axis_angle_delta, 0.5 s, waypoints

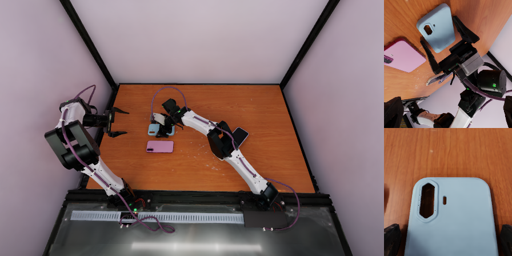R 384 216 14, -1 71 -70, 100 1 -1, 89. L 331 344 160, 29 -76 -58, 81 -12 57, 89. Camera -118 0 851, 52 2 -85, 2 -100 -2

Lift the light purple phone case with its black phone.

right position: 0.5 0.0 3.0; rotation: 0.40 0.61 -0.69 0.6; gripper: 8.9
left position: 0.0 0.0 -0.1; rotation: 0.90 0.37 -0.22 0.5; gripper: 8.9
